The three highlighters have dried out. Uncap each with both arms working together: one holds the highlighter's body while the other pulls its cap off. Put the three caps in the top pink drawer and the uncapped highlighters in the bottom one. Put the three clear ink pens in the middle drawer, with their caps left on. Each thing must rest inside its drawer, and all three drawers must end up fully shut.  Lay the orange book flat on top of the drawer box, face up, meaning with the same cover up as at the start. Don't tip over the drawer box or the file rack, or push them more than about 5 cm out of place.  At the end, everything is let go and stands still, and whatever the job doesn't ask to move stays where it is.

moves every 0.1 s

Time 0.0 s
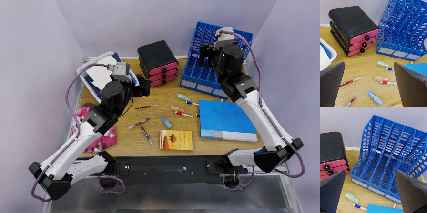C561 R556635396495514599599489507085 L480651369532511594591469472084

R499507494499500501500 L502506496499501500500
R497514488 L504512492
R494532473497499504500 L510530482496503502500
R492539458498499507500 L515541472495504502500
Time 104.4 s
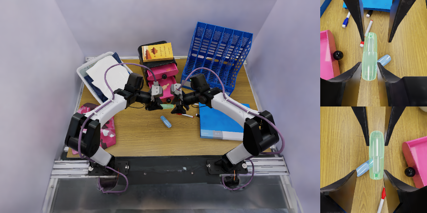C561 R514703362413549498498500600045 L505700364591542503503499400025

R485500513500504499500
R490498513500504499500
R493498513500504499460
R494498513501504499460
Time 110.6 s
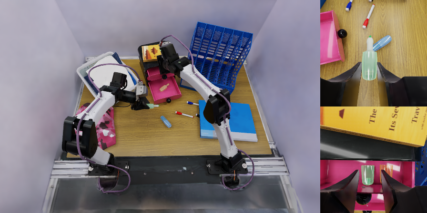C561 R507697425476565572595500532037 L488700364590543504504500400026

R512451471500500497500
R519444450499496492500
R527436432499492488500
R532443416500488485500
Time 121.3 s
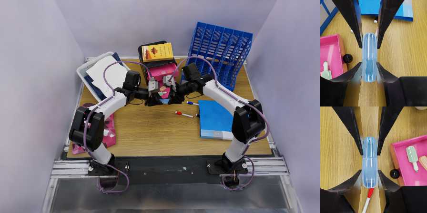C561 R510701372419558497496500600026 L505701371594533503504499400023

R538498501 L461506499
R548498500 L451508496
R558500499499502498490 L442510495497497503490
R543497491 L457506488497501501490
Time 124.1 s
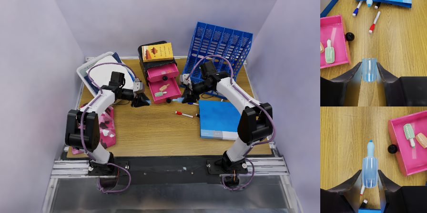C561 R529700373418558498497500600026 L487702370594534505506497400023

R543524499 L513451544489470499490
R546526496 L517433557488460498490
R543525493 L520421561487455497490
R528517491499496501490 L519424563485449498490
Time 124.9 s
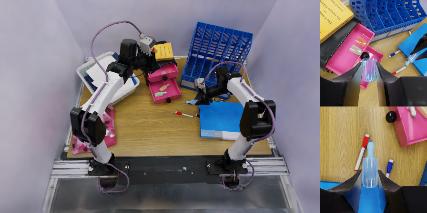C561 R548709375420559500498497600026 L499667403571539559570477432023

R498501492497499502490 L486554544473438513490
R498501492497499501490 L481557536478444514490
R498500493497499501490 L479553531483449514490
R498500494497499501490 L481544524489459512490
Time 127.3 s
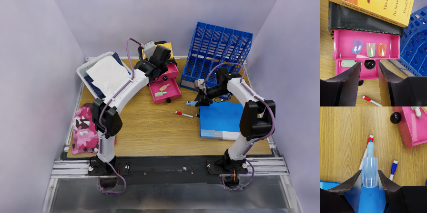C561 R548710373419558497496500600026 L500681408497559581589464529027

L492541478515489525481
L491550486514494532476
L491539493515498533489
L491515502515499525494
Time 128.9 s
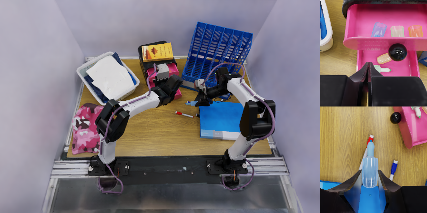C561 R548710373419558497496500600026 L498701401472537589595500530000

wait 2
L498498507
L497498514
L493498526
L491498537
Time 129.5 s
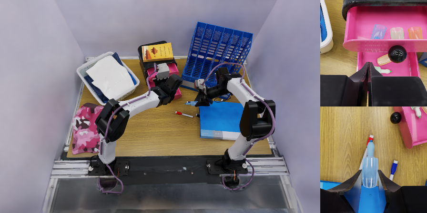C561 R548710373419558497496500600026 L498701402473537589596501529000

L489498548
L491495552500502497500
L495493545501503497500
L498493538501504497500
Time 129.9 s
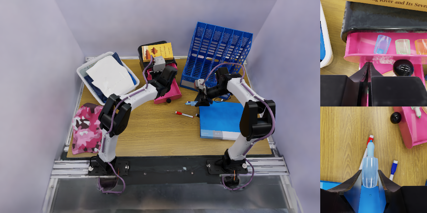C561 R548710373419558497496500600026 L492702415470538588595502531000

R498500496501505501490 L500493531501504497500
R496500493503509503490 L501493528501503497500
R490498484507521506490 L501493525502503496500
R483487484514531509490 L500493523502502496500
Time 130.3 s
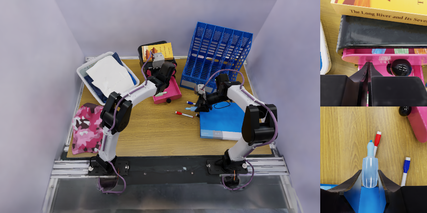C561 R548716365418557502507505600026 L492702421471538588595503530000

R476480494518541510490 L501494518502502496500
R473474513519548509490 L502493515502502496500
R473476544514556507490 L502493513502502496500
R474479561508562506490 L502493512502502496500
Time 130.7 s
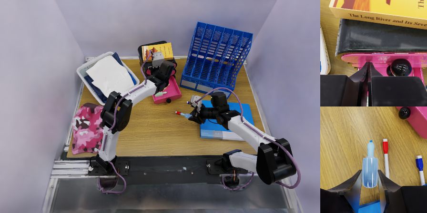C561 R540716357422554530533495594026 L491702422472538588596503529000

R479479586502564504490 L504491503502502496500
R484480600499565501490 L506489495502501496500
R487474613497562500490 L499485475501503496500
R487468615498558499490 L489481456500505497500
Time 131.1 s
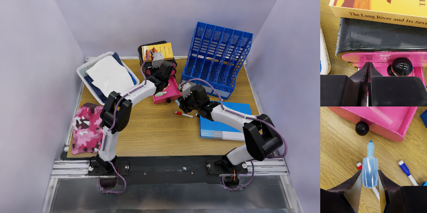C561 R531719377449564558574498567026 L491702422472538588596503529000

R489475598497550498490 L468477441498509497500
R491487578494544497490 L457467438499513494500
R489507549495532497490 L449465441500515493500
R485520530498523497490 L445471444499517495500
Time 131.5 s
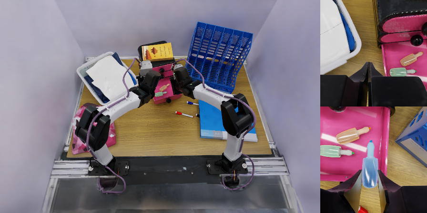C561 R523720404477571567595499533026 L476696399482542589598502519000

R488525516501515498490 L442481446497517497500
R489521515504511499490 L444489444495519499500
R493507520508508501490 L452496445494519500500
R495500521509507502490 L459502445492519501500
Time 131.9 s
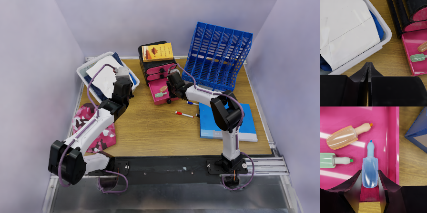C561 R521730404483574566596498526026 L455688383492541591600499509000

R497497517508505501490 L481516453493516502500
R498497514506505501490 L499529460493513502500
R499496511505505500514 L529547476495507502500
R499496510505504500514 L551555489498501501500
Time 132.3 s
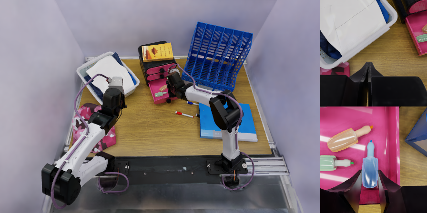C561 R520730406483572567597498526031 L454694372500544590600501499000

R500496510505504500513 L567554503503494500500
R500494510505504500500 L568549514509485497500
R498483507505504500500 L565542521513479495500
R495473503504503500500 L563536523517477492500
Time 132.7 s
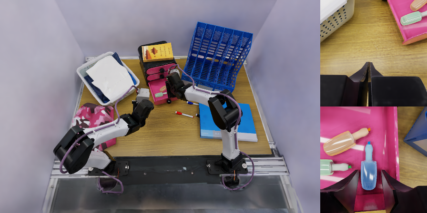C561 R521731406486572568597497524038 L477717372494547588599512501000

R501454494504499497500 L563524524520476489500
R510436486503496495500 L568515527522477487500
R535428478502491489500 L561510524520480487500
R555420475503488486500 L550510519517482489500
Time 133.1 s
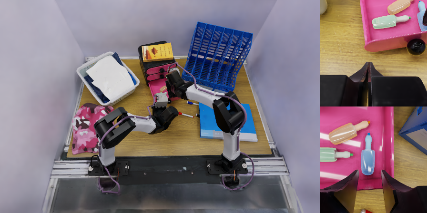C561 R523721402487573567596492528038 L497728379481535592598508517000

R569443481504491491525 L531506512513485492500
R579478484502497496525 L520502508510488494500
R571516490499502503538 L507499502506492497500
R552532499500505509521 L500498500504495499500
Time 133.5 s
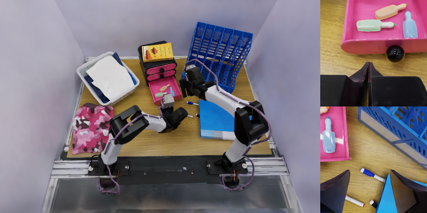C561 R547715397493574567596487525075 L505730382475528593597500526000

R526521506504503512516 L498498499502496500500
R511504511508502513500 L498499499501497500500
R499489513510500511500
R495484512509499509500
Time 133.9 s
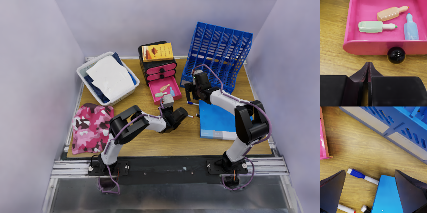C561 R553723397491574567597493521084 L504730382473527593596499528000

R496484508507499506500
R497485506506499505500
R499486504505499504500 L500502498
R499486504505499504500 L500502499
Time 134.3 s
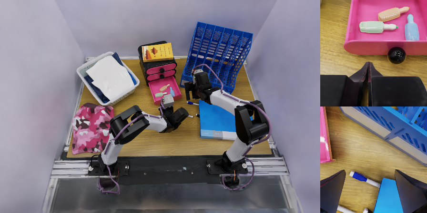C561 R552722398488572568597495522084 L504730382472526592596499529000

R500487503504499503500
R500489502503499502500
R499494501
hold
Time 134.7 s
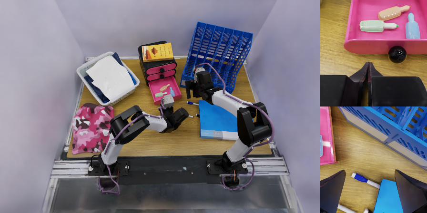C561 R552719399486569571598497522084 L504730381472527592596499529000

R500503499
R501503499
R501503499
R501503499
R501503499
R501503499
R501503499
R501503499
R501503499
R501502499 L498499508
R500502499 L496498516
R500502499 L492498530
R500502499 L489499541
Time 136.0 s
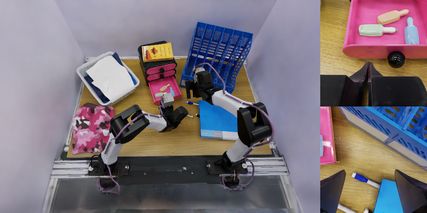C561 R552719399486569571597497522084 L504729383472526593596499529000

R500502499 L486500551
R500502499 L487500554500502500500
R500502499 L489499555500503500500
R500502499 L490498556500504500500
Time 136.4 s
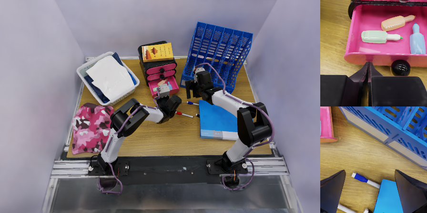C561 R552719399486569571597497522084 L498730398469526592595500532000

R500502499 L490498555500504499500
L490497555500505499500
L492497548500505499500
L494497540500505499500
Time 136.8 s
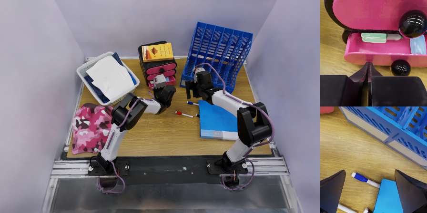C561 R552719399486569571597497522084 L494730414468526591594500533000

L497497531501505499500
L498497526501505499500
L499498522501504498500
L499497520501504498500
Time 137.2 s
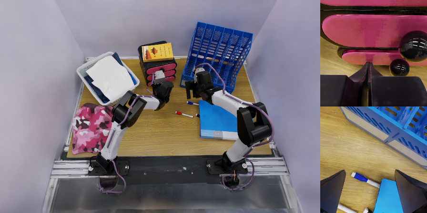C561 R552719399486569571597497522084 L492730422469526592595501532000

L500497516501503498500
L500497511501503498500
L500497509501503498500
L500497509501503498500
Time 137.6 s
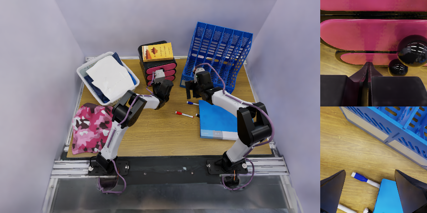C561 R552719399486569571597497522084 L492730423470526592595501531000

L502495501501503498500
L504492493501502498500
L509487473501502497500
L514482455501502497500
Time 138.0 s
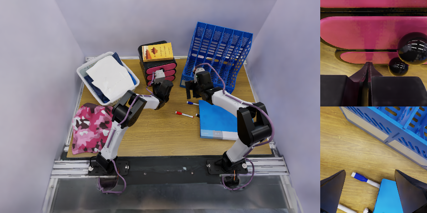C561 R552719399486569571597497522084 L492731422471527592595502530000

L512476438501501497520
L513466432503500496520
L500467437503499496540
L485474444502497498540
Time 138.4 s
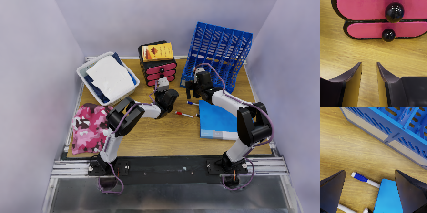C561 R552719399486569571597497522084 L498723403475526593597500526035

L478485458500496499540
L479493469499496500539
L486497480499497500525
L490500485499498501514
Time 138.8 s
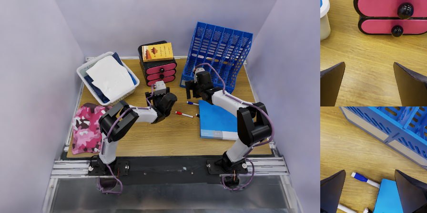C561 R552719399486569571597497522084 L494720396473526593596499528083

L492501488
L493499489
L494499489
L494499490
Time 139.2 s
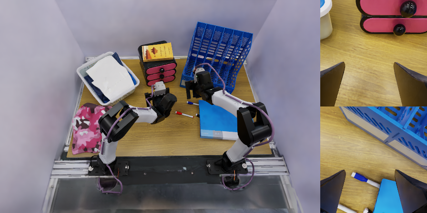C561 R552719399486569571597497522084 L493720395472526592596500529084

L495498491
L497497495
L498499498
hold
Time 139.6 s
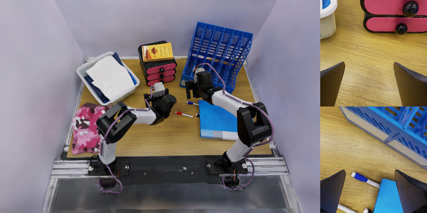C561 R552719399486569571597497522084 L492719393472526592596499529084

L500502500
L500502500
hold
hold
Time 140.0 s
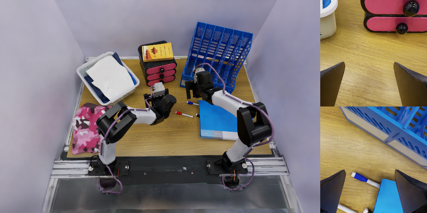C561 R552719399486570571597497522084 L492719393472526592596499530084

hold
hold
hold
hold
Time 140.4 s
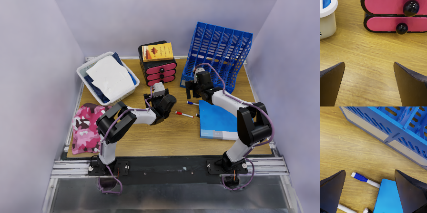C561 R552719399486570571597497522084 L492719393472526592596499530084

hold
hold
hold
hold
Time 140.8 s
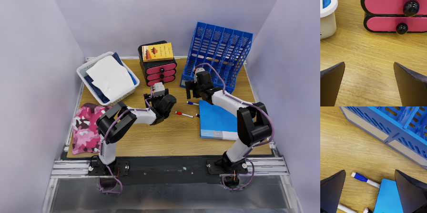C561 R552719399486570571597497522084 L492719393472526592596499530084

done
